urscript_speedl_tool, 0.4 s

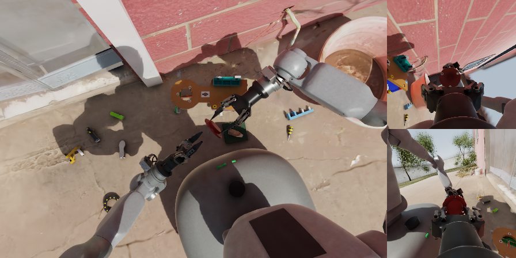R 80 797 57, -74 27 -61, -56 25 79, 55. L 26 811 16, 74 -28 61, -4 -93 -37, 95. Camera 1142, 0 100 5, 100 0 0

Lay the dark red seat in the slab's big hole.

speedl(in_tool([0.023, 0.001, 0.017, 0.02, 0.08, 0.01]), a=5) # right
rq_move(217) # right
speedl(in_tool([0.003, 0.001, 0.000, 0.00, 0.00, 0.00]), a=5) # left
rq_move(3) # left
